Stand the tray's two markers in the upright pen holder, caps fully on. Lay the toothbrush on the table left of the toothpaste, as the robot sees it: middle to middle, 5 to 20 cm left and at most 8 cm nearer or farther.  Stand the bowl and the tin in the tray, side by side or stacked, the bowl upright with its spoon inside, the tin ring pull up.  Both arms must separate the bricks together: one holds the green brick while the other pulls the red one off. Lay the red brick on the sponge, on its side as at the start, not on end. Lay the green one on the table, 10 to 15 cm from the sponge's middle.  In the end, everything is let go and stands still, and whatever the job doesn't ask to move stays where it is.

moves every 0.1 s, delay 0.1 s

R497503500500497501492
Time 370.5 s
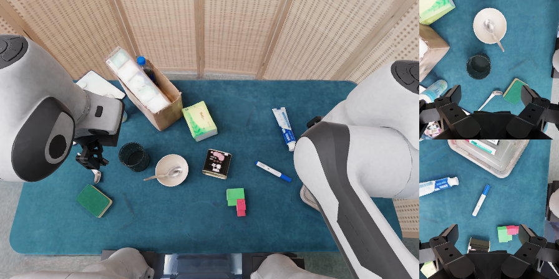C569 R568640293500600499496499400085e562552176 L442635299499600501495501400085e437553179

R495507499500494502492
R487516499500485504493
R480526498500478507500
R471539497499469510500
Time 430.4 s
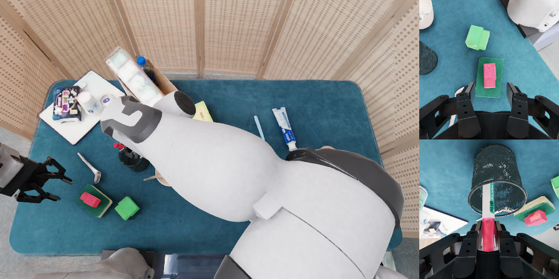C569 R433679312433573491513499401018e529561247 L394676276541588477452500412046e425545216

R505506500
R505506500
R505506500
R505506500
R504505499
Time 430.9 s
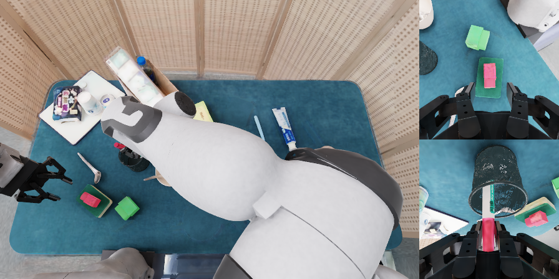C569 R434680313433574492512500401018e529561247 L394676276541588477452500412046e425545216

R503504499
R502502499
hold
hold
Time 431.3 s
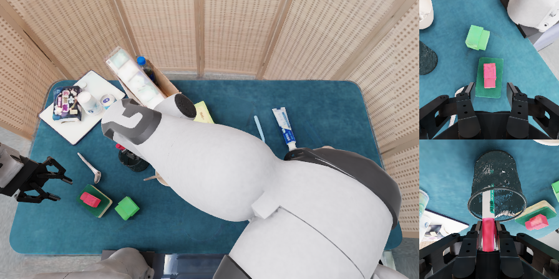C569 R434681312434575492512500401018e529561247 L394676276541588477452500412046e425545216

hold
hold
R500499500500500500514
R500499500500500500512
R500499500500500500512
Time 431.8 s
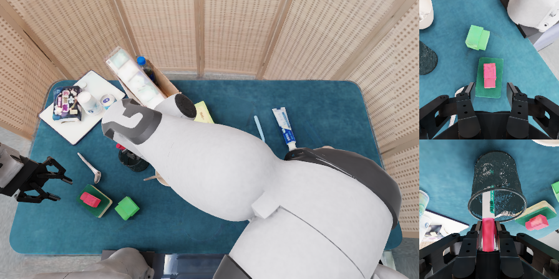C569 R435681312434575492512500401021e529561247 L394676276541588477452500412046e425545216

R500499500500500500505
hold
hold
hold
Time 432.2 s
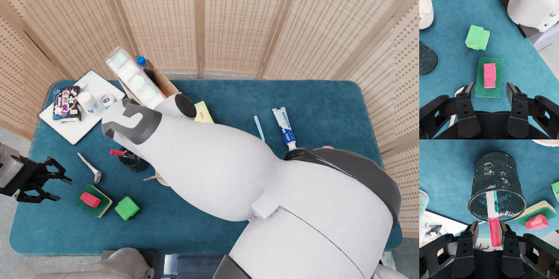C569 R435681312434575492512500401030e529561247 L394676276541588477452500412046e425545216

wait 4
R507490501
R515481501
R526461502500501500500
R537444500500502498500
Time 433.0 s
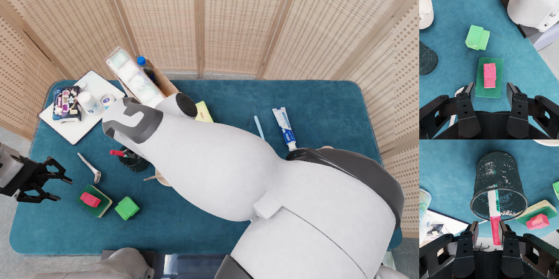C569 R435680314433574494511501401030e530560246 L394676276541588477452500412046e425545216

R559444497499509494500
R577450493498515490500
R594471489496522486500
R603488487496526482500
